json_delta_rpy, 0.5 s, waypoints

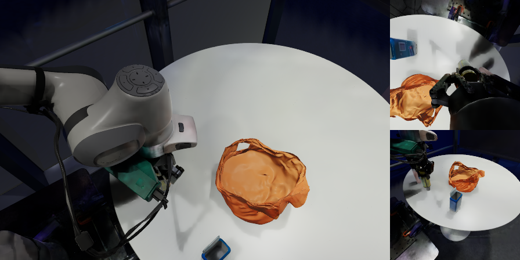R 379 -15 97, -1 2 -100, -33 94 2, 51. Camera 286 -314 770, 30 44 -85, 83 -55 0

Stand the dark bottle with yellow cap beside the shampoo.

{"arm": {"position": {"x": 6.6, "y": -7.2, "z": -26.6}, "rotation": {"roll": -1.2, "pitch": -0.6, "yaw": 0.8}, "grip": 0.13}}
